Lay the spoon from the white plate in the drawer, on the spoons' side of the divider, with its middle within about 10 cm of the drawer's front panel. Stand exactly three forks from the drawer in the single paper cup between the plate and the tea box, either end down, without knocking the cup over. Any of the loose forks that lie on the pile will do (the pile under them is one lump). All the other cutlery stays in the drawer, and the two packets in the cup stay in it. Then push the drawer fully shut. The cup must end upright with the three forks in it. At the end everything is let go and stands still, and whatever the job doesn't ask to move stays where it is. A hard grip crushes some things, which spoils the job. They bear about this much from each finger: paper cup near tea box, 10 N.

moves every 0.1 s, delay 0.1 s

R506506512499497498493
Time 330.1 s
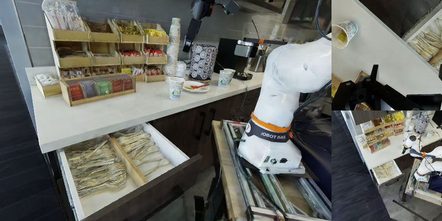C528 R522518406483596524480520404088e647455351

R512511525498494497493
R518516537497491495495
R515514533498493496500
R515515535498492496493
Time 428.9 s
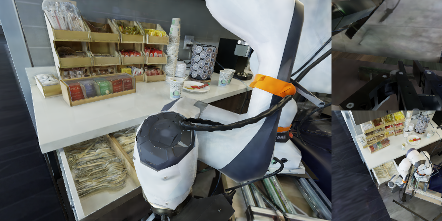C528 R513614313511595528423526441019e551453340

R499521504
R500518503e490510494
R500515503e491509495
R500514503
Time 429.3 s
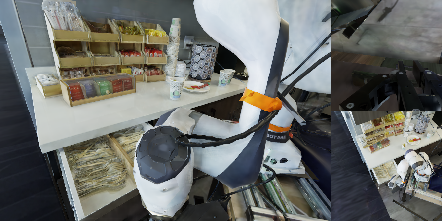C528 R513619314510595529424526441019e547456338

R501513504
R501513504
R501511505
R501508505
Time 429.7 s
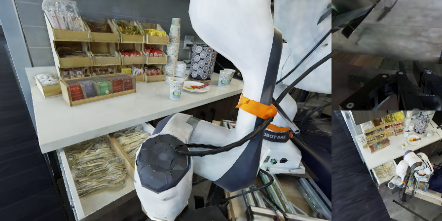C528 R513622314509595529424526441019e545458337

R501506505
R501504504
R501503504
R502502504
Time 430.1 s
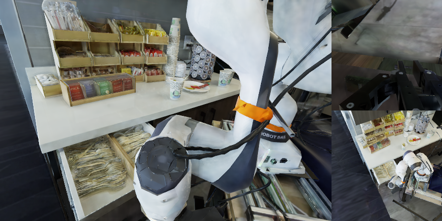C528 R512623314509595529424525440019e545459337

R504501503
R505500502
R504499501
R502498500
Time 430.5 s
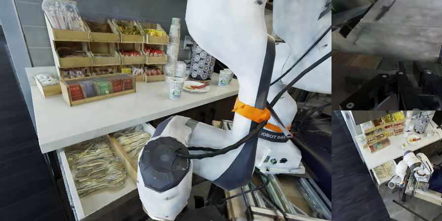C528 R513624315508596528424524440019e544459337

R501497500
R500497500
R499497501
R499497501
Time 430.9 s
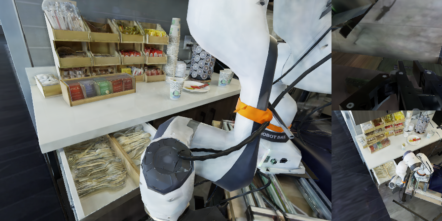C528 R513624315508596528424524440019e545459336

R499497501
R500497500
R500497500
R501498500
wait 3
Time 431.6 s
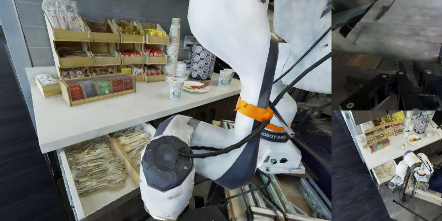C528 R513623315508596528424524440019e545459337

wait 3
R495500506
R491500512
R485500519
R482501524
R475501531
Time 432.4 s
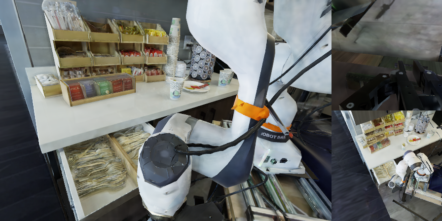C528 R511623318508595529423524441019e545459338

R471501535501499500500
R467501539
R463501544502498501500
R461501547502498502500
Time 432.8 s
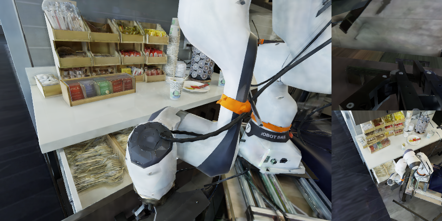C528 R504623327508595530423525441019e543459341

R461502545502498502500
R461503544502498502500
R461504543502498501500
R463505540502497501500
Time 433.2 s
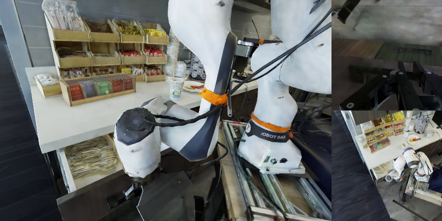C528 R495622339505595532423524442019e541459345

R462507541502497501500
R462509542502497501500
R462510541502498501500
R461511542502498501500
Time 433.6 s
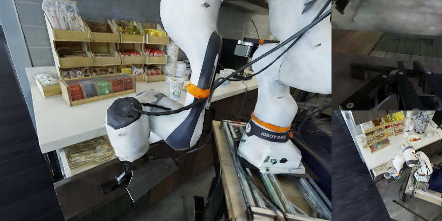C528 R487621350504594534423524441019e539460348

R460511544502497501500
R460511543502497501500
R460511544502497501500
R460511544502497501500
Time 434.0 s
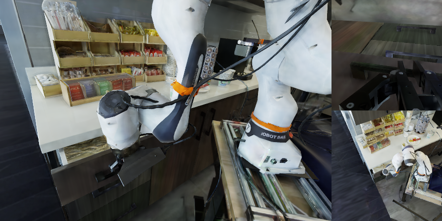C528 R478621361502593535423524441019e536462352

R461511541502497501500
R469511532502497501500
R472511528501497501500
R475512524
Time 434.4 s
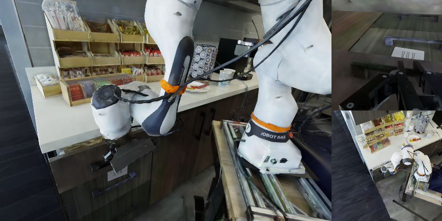C528 R470620371501593537422524442019e534464355

R478512521501497500500
R480513519e486517503
R481512518
R483512516
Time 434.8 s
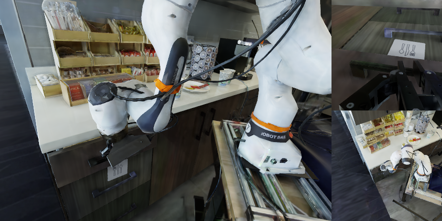C528 R467620375500593538423524441019e532465356

R484512514
R485512513
R485512513
R486512513
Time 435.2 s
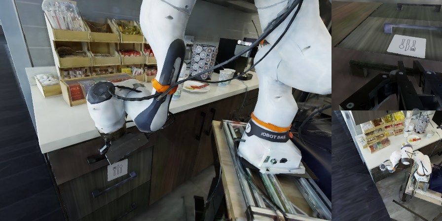C528 R465620377500592539423524441019e532466357

R487512511
R489512509
R491512507
R492512505
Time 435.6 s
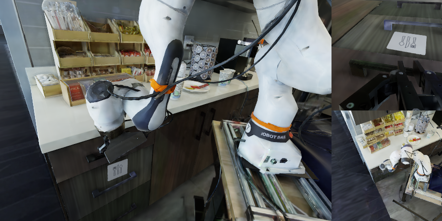C528 R463620379499592539423524441019e531467357

R493512505
R493512505
R495509504
R496506503
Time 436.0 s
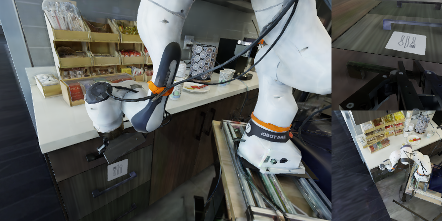C528 R462623379500592538424525440019e530468357

R496504503
R497501503
R497500503
R497499503
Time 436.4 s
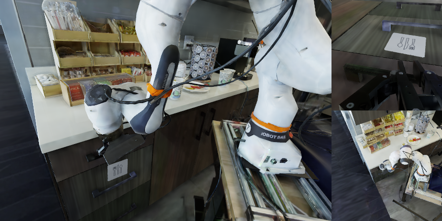C528 R462624379500593538424525440019e530469357

R497499503
R497499503
R497499503
R497499503
R497499503
R497499503
R497499503
R505493492
R514487481
R518484475
R525472466499501500506
R532461460498502498506
R533446462496504496525
R531435468494504493521
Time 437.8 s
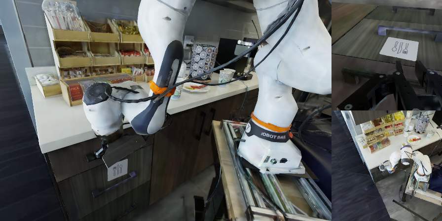C528 R464619370500594535424523439028e533464356

R528426474492504491539
R525423479491504490530
R525424482490503490540
R525426482490503490533
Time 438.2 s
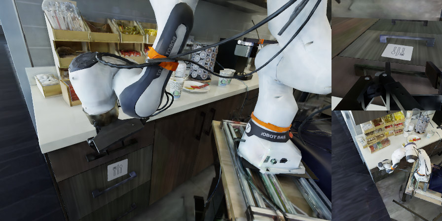C528 R465597363509597525423522440068e544453360

R524448485493502492524
R522468488497501494515
R521485491499500495506
R520495492500500496500
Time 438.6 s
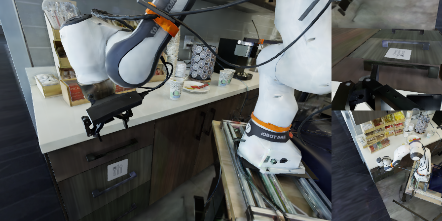C528 R466587362512597520423522440088e550448362

R519497493501500496500
R519497494501501496500
R516497495
R511496497
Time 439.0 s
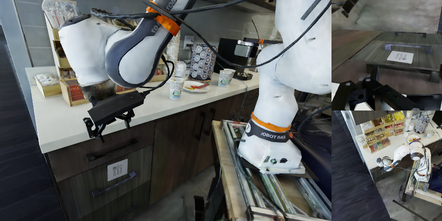C528 R469587360515597520424524439088e551448362

R507495499
R504495500
R502497500
hold
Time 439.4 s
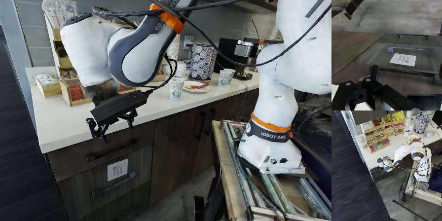C528 R471586360516597520424525440088e552447362

hold
hold
R498501500
R498501500
